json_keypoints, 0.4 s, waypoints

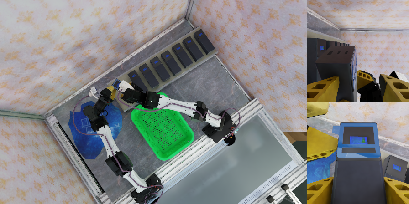R 509 1 202, 68 17 -71, 26 -97 2, 55. L 561 55 224, 23 -97 -4, 2 -4 100, 52. Camera 241 35 1424, 10 -9 -99, -66 -75 0
{"right": {"points": [427.5, -19.6, 287.9, 499.2, 36.7, 201.4, 518.8, -35.6, 203.0]}, "left": {"points": [532.7, 171.6, 228.7, 561.5, 53.7, 260.1, 560.0, 56.3, 187.8]}}

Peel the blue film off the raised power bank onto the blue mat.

{"right": {"points": [427.9, -19.3, 289.8, 505.4, 16.9, 204.1, 514.1, -15.3, 204.7]}, "left": {"points": [537.2, 173.7, 224.1, 569.7, 56.9, 255.3, 567.6, 59.2, 183.5]}}
